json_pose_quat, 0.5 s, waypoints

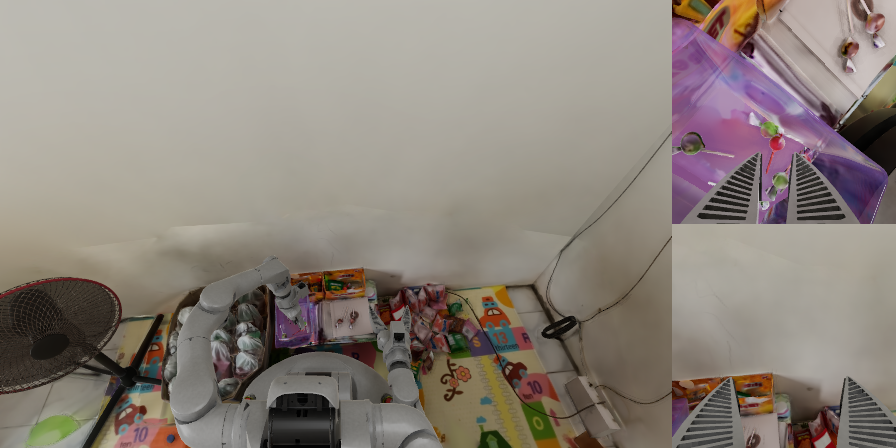R 409 -247 551, 93 -1 -36, -1 -100 1, 119. L 480 97 257, -11 -15 -98, -68 -70 19, 33. Camera -125 -64 1653, 64 0 -77, 0 -100 0
{"right": {"position": [0.409, -0.247, 0.551], "rotation": [0.005, 0.824, -0.002, 0.566], "gripper": 0.119}, "left": {"position": [0.480, 0.097, 0.257], "rotation": [0.093, 0.923, -0.373, -0.024], "gripper": 0.033}}

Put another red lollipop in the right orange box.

{"left": {"position": [0.479, 0.088, 0.221], "rotation": [0.093, 0.931, -0.352, -0.022], "gripper": 0.035}}
